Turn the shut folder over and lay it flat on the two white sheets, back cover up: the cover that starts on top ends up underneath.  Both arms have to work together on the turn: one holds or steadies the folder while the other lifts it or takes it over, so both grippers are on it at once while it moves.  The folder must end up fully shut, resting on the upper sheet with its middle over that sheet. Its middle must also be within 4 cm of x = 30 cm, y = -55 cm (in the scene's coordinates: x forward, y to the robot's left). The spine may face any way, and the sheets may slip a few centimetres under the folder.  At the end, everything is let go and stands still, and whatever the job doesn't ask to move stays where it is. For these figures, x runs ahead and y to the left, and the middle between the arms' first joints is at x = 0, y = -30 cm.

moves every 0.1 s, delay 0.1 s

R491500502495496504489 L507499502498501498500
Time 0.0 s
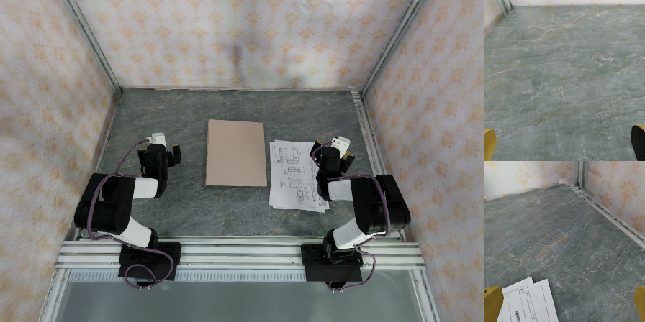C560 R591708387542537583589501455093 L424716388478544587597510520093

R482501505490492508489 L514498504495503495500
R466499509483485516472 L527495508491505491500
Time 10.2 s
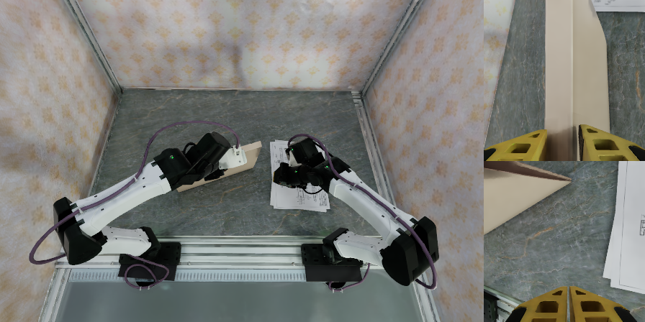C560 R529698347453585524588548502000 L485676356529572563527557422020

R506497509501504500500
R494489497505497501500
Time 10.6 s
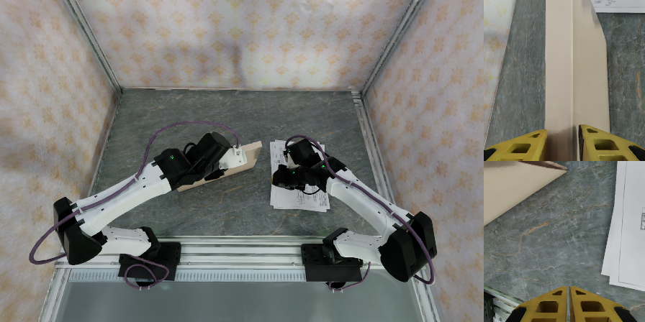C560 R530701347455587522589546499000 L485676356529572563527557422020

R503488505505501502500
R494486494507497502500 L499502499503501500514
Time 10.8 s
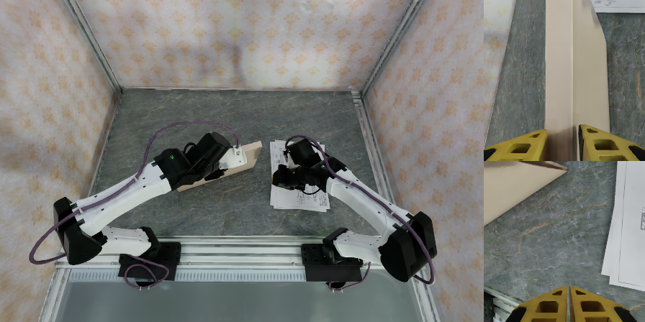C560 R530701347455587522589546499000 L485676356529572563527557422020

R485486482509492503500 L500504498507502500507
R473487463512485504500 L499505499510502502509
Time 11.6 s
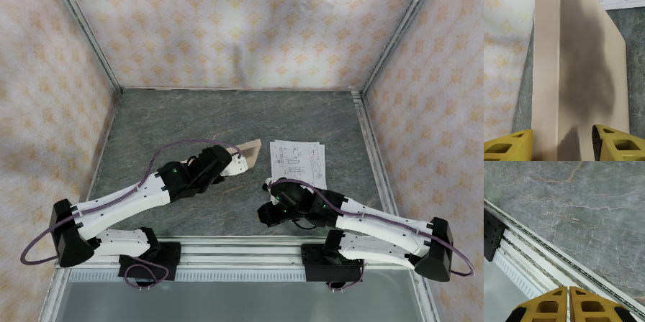C560 R514699314441580510575550543000 L485678356526561575524571433041

R485495450508485512500 L498490502502502501509
R488492461507489512500 L499490503502502500505
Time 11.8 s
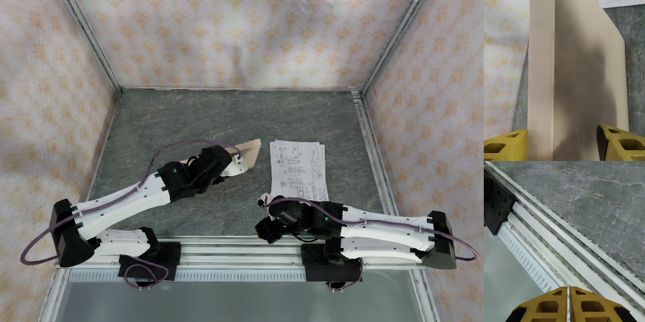C560 R512701303438579504567550555000 L484678356526562574523571433048

R489491470505492512500 L500489502502502499500
R490489489504498510500 L501488502502502498500
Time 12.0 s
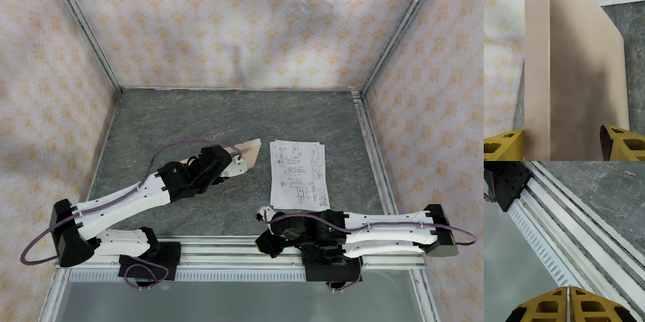C560 R512701294436577499559551563000 L484678356525562574521571433050

R490488500503503508500 L502488502502501498500
R490487507503505507500 L502488502502501498500
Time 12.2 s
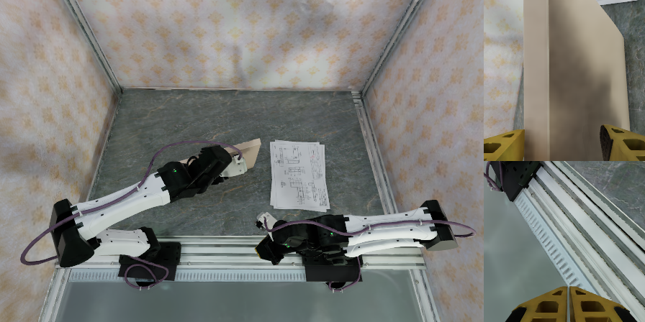C560 R511702291435576497556551565000 L484678356525562574521571433050

R491488507503504507500 L502488502502502498500
R491488507502504507500 L502488502502501497500
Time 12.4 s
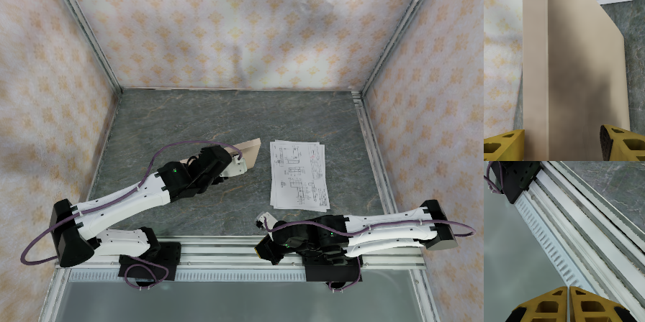C560 R511701291434575498556551565000 L484678356525563574521571433050

R491488506502503507500 L503488501502501497500
R493490505502503506500 L503489500502501497500
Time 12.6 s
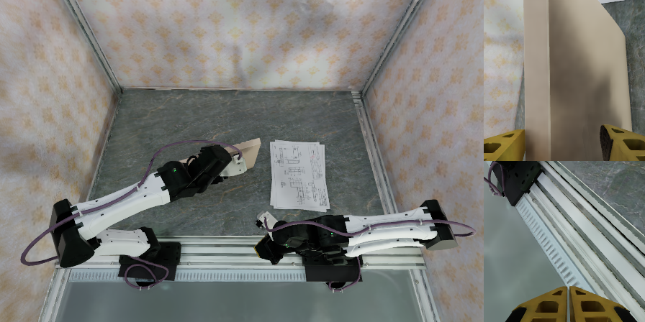C560 R510701292433574499556552565000 L484678357525562574520572433050

R495492504501502504500 L503491500501501497500
R497496502 L502495499
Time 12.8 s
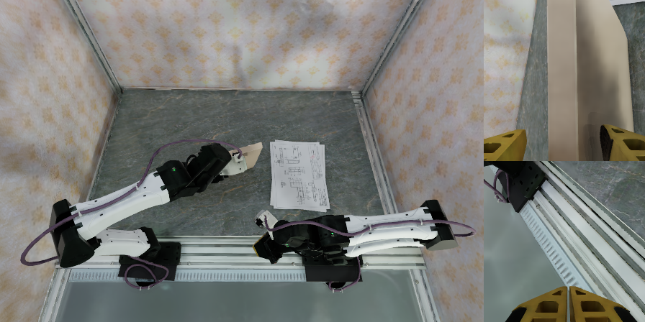C560 R509699293431572501555553564000 L484677357526562575521572434050

R499498501 L501496499
L500496499
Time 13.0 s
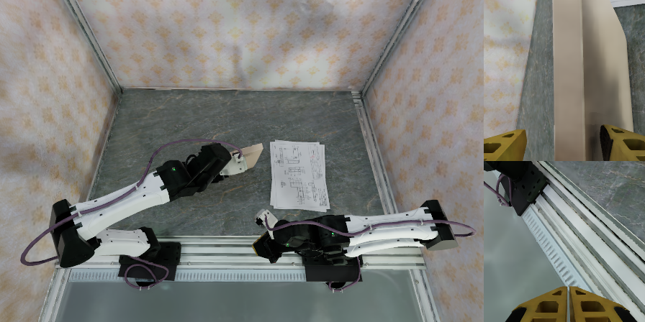C560 R509699293430571501555553564000 L484676357526562574521572433050

L500496500
L500496500
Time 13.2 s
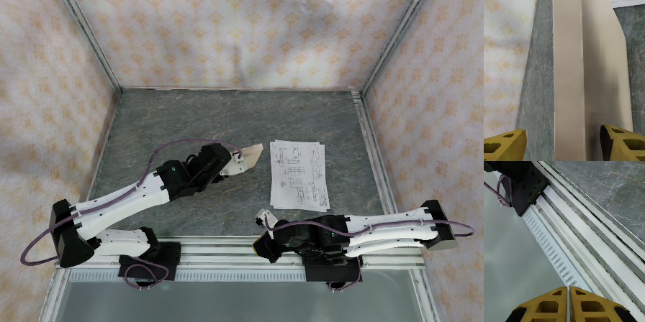C560 R509699293430571501555553564000 L484676357527562574521571433050

L500497500
L500498500
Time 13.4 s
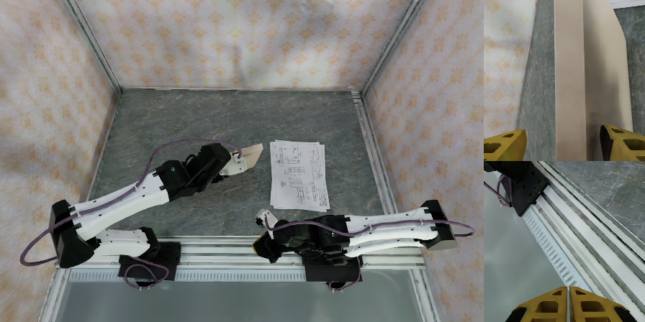C560 R509699293430571501555553564000 L484676357527561574521571433050

hold
hold
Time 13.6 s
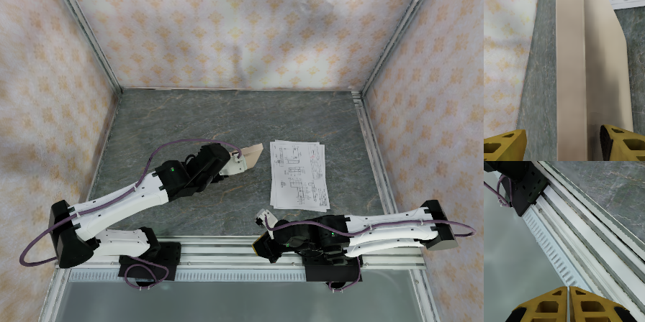C560 R509699293430571501555553564000 L484676357527561574521571433050

hold
L499501503500500500510
L499503505499500499510
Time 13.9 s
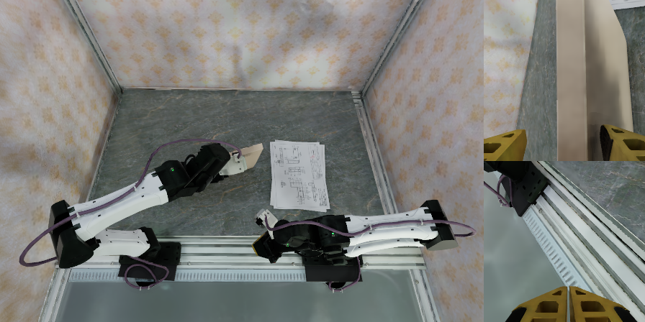C560 R509698293430571501555553564000 L484676357527561574521571433052

L498508506491500496513
L499512507484500494508
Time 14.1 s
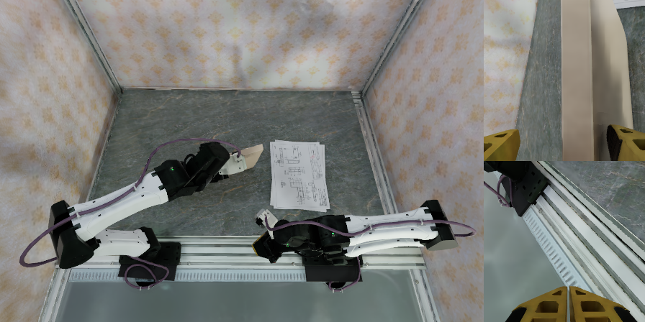C560 R509698293430571501555553564000 L484676357527562574522571433061

L500516505477501492505
L503525501472502491500
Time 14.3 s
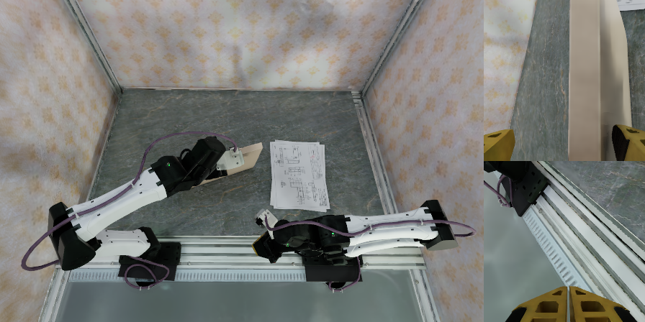C560 R509698293430571501555553564000 L483675359529563572525568431067

L504532495468503492500
L505533491467503492500
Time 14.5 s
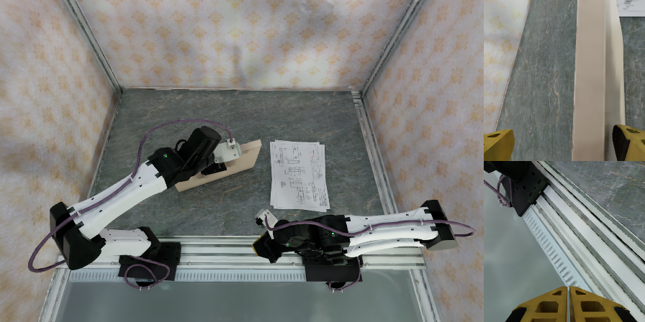C560 R509698293430571501555553564000 L482674361532567567530560426068

L505528489468503493490
L505524488470503493490
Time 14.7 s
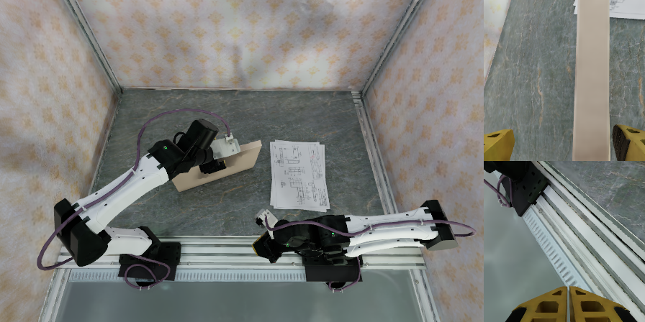C560 R509698293430571501555553564000 L482678362536575555533545417066

L505521486473503494486
L505519484474502495491
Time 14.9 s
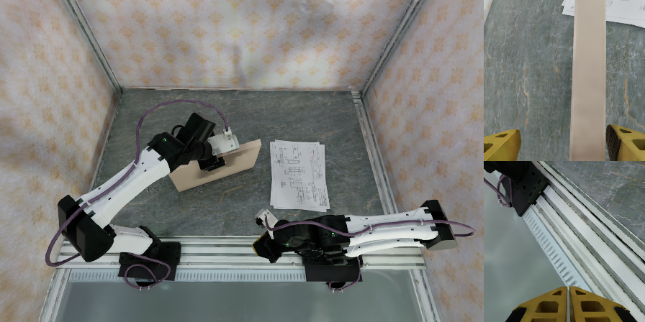C560 R509698293430571501555553564000 L483679362539579547534535413057

L509516481479502497489
L512512479483502498493
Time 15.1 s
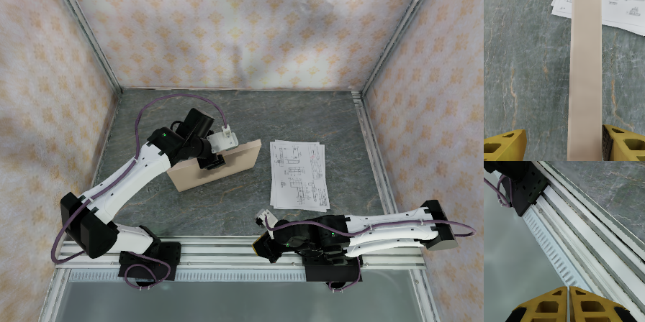C560 R509698293430571501555553564000 L483679361542581540534526410049

L509513482487501500493
L506514486489501501500
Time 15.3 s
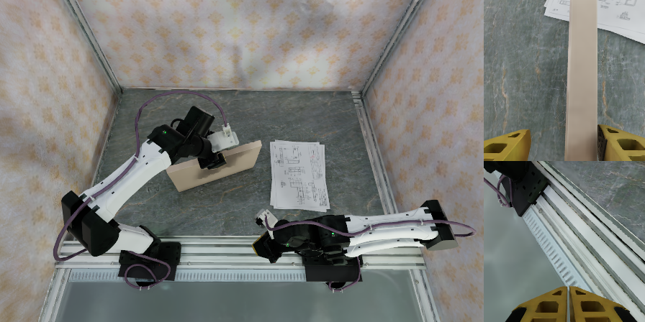C560 R509698293430571501555553564000 L484679359544582536535522409043

L504515490490501502500
L503515491491501502500
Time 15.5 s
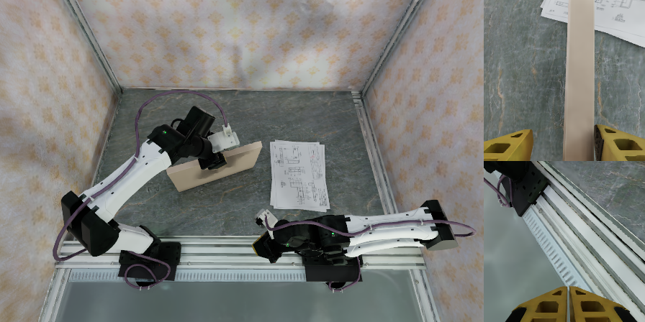C560 R509698293430571501555553564000 L485678358545582535535520408041

L503515492492501502500
L503516493492501502500
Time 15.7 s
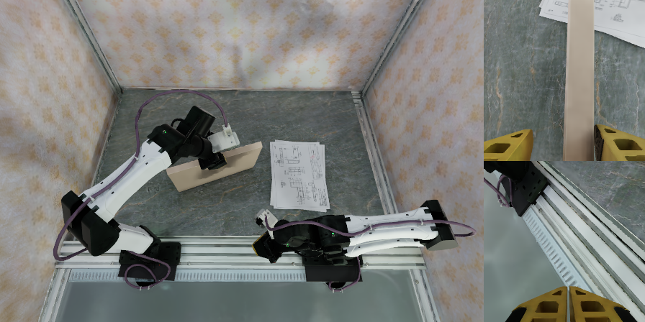C560 R509699293430571501555553564000 L485678358545583534535519408041

L503514494493501502492
L502510495495500502492
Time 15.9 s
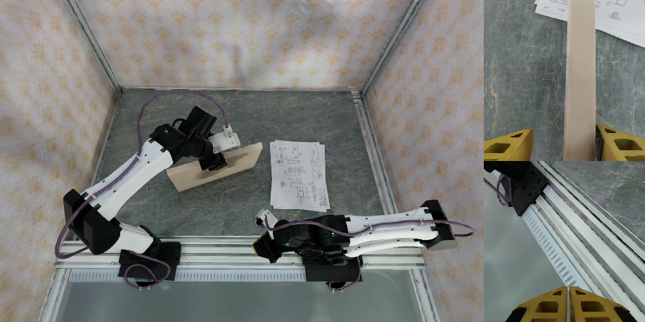C560 R509699293430571501555553564000 L485680358544584532535517408041

L501505496498500501495
L500501498
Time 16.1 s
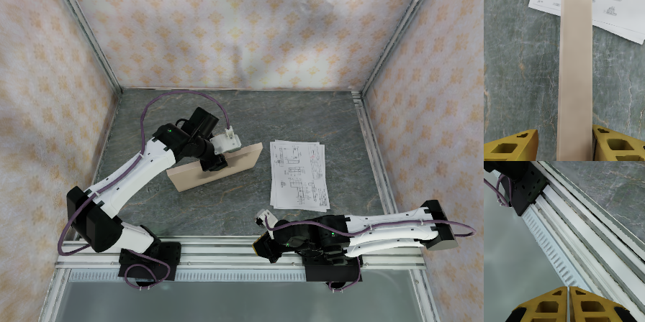C560 R509699293430571501555553564000 L486682357543586529534514407033

hold
hold
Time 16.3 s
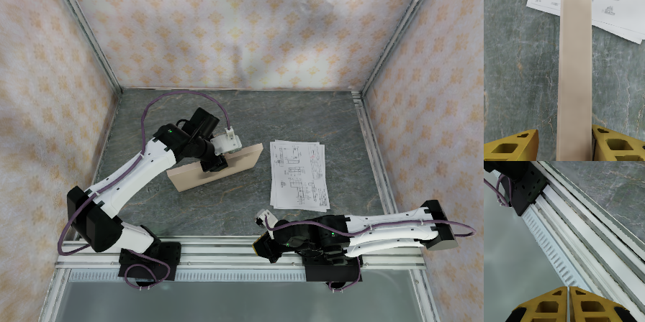C560 R509699293430571501555553564000 L486682356543586528534513407033

L499500500500500500479
L499500500500500500479
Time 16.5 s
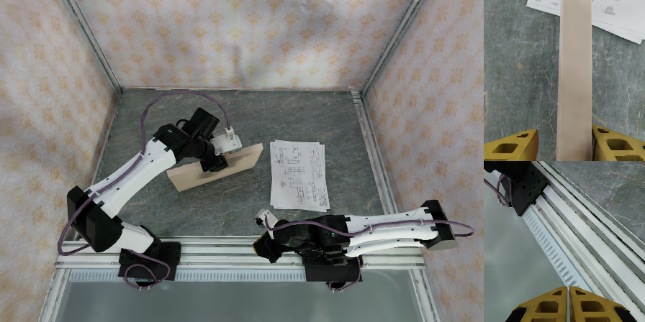C560 R509698293430571501555553564000 L486682356543586528534513407029

L499500500500500500487
L499500500500500500487
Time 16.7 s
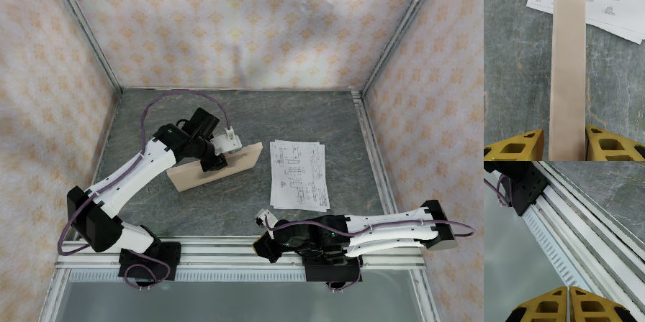C560 R509698293430571501555553564000 L486682356543586528534513407025

L499500500500500500487
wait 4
L499489500
L500476500
L500458500
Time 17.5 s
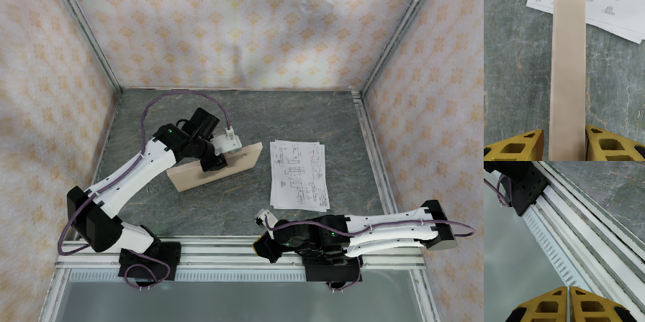C560 R509698293430571501555553564000 L485681356543586528534513407025

L502444502
L510436500509507494490
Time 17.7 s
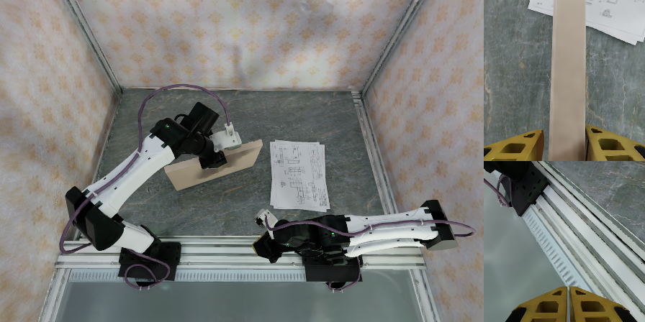C560 R509698293430571501555553564000 L486674356543586528534513407025

L516436495516515491490
L526441493522523488490
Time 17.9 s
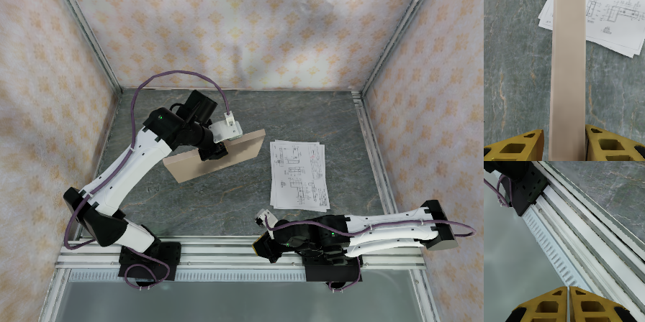C560 R509698293430571501555553564000 L487664357547583531533516407025

L536438494529529486490
L547437498535533483490
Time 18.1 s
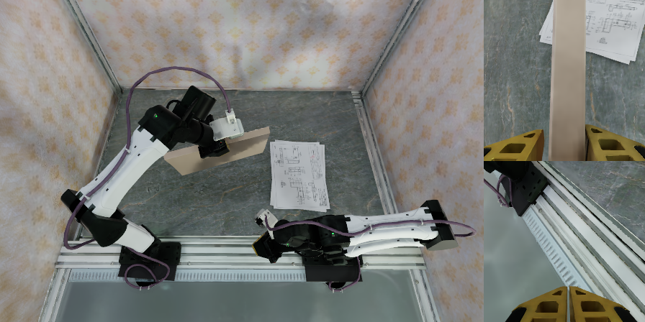C560 R509698293430571501555553564000 L490659356552580531524521405025

L556434505540535480490
L564441510544536479490
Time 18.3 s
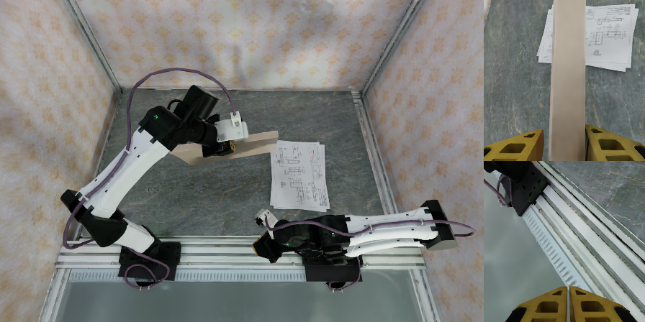C560 R509698293430571501555553564000 L496655355561574530511529405025

L570449513546537479490
L577470516546537481490
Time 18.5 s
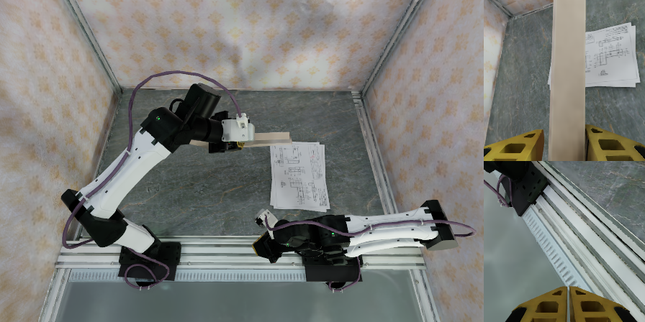C560 R509698293430571501555553564000 L504649356571563530498544410025

L581491517545537483490
L582513514544535485490
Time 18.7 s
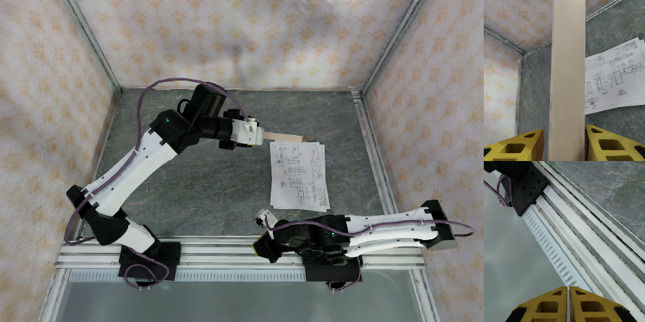C560 R509698293430571501555553564000 L514648358580554526486559420025

L580521509545535484490
L573526500543533482490
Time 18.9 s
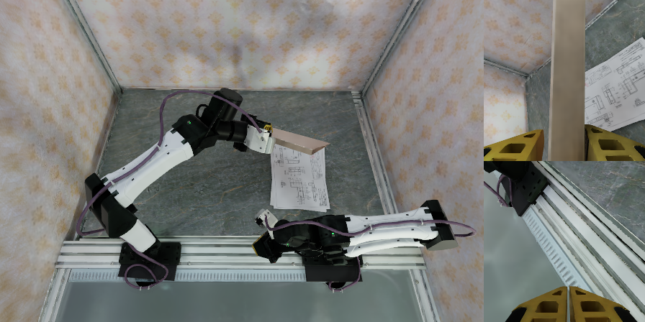C560 R509698293430571501555553564000 L525657360585549518475569432025

L566529494542531481490
L555531487536527481490
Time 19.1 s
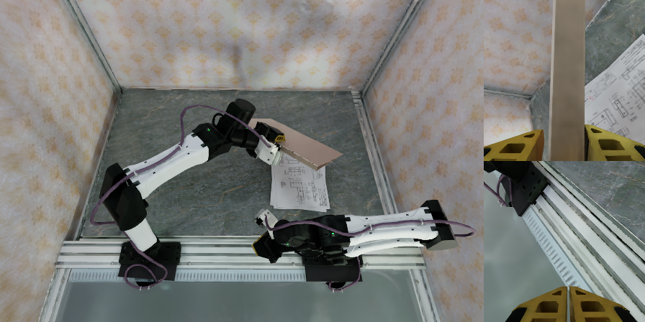C560 R509698293430571501555553564000 L535667360589545510467578446025

L547531483532523482490
L538526481525519484490
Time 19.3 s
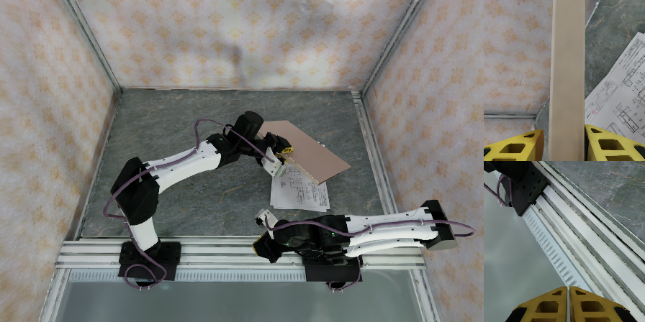C560 R509698293430571501555553564000 L542678357591541503463584459025

L531521481520515485490
L522522488517510486490
